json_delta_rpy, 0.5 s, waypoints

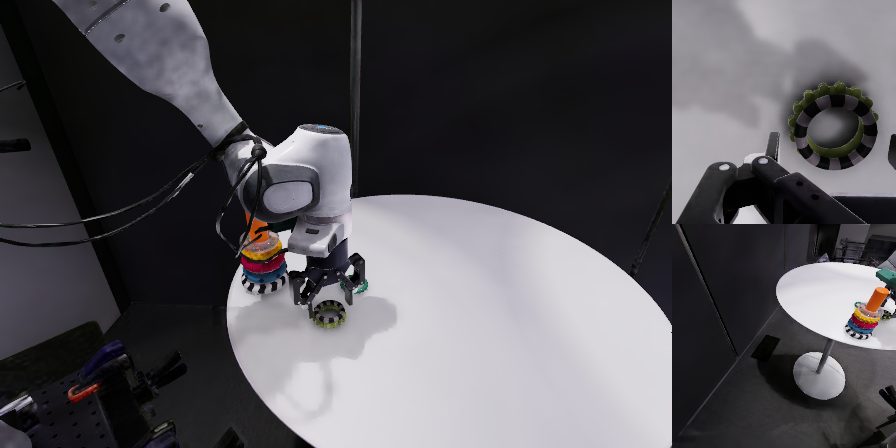R 527 -110 29, -1 -2 -100, 95 -32 -1, 79. Camera 190 -492 494, 60 64 -48, 72 -69 -2

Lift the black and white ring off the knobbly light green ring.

{"arm": {"position": {"x": 2.5, "y": 2.0, "z": -6.7}, "rotation": {"roll": 1.3, "pitch": -0.3, "yaw": 0.6}, "grip": 0.85}}
